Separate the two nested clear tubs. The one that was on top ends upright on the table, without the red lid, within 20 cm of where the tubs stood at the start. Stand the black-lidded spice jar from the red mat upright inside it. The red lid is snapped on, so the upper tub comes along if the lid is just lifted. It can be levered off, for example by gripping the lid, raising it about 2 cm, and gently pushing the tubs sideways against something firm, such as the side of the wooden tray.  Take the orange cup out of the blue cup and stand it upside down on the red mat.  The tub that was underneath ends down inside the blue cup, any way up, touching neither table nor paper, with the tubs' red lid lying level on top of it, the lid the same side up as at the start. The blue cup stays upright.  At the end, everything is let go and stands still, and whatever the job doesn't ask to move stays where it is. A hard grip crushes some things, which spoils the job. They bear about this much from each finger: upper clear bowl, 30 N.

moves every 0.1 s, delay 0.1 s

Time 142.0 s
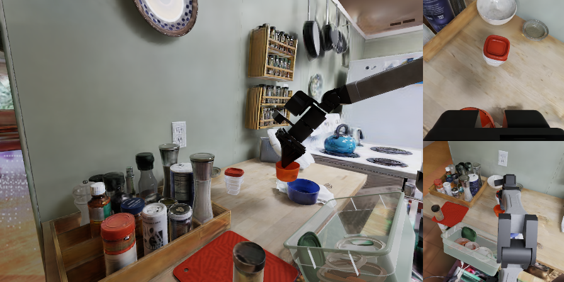C511 R562554409444581519519490598004

R503521480502471464496
R504521482507471462496
R505521485510470461496
R506522488516468459496
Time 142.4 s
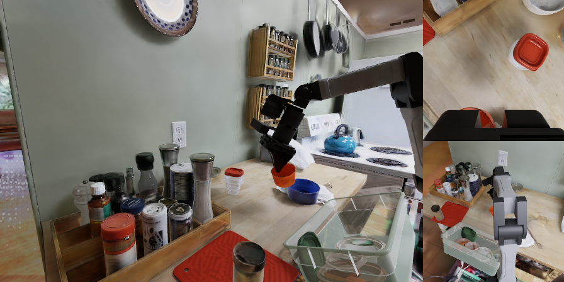C511 R556556404463593509491487599004

R507521490520467458496
R507521494527466459496
R506519497531466460496
R506519501531470465496
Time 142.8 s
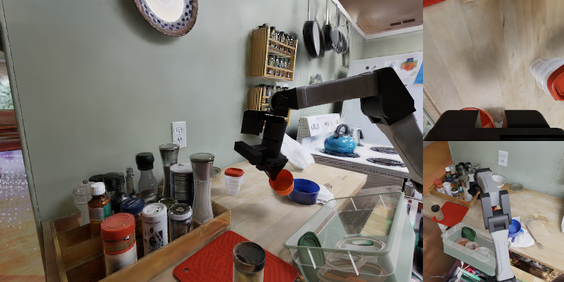C511 R551561399492598519454479586004

R503519505530474470496
R504521509524481477496
R503523509519486481496
R505525510512492485496
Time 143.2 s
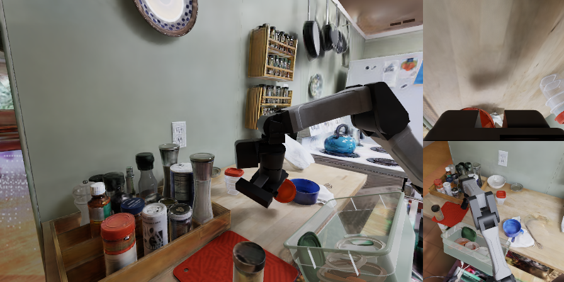C511 R551567395510588545425477562004

R507529508507495487496
R507528506504497489496
R507525504502498491496
R506522502502498492496
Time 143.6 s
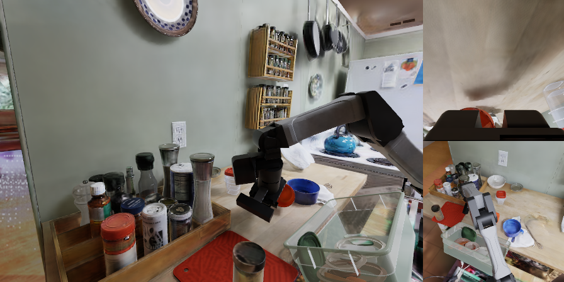C511 R551572398516583554419479555004

R506520502502499493496
R506517502501499494496
R505515502501499495496
R505513501501499495496
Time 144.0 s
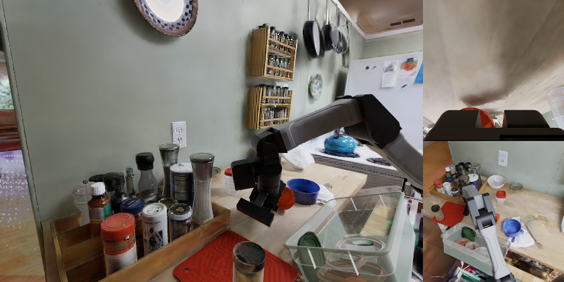C511 R552574398518582554419481555004

R505513501501499496496
R505513502501499496497
R505513501501499496496
R503510501500500497496
R501506500
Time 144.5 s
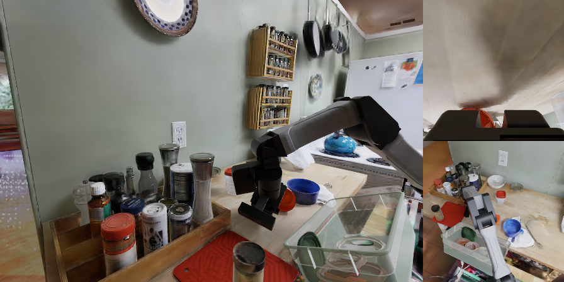C511 R553576398520581556418483554005

R500505499
R500505498
R500505498
R500504497
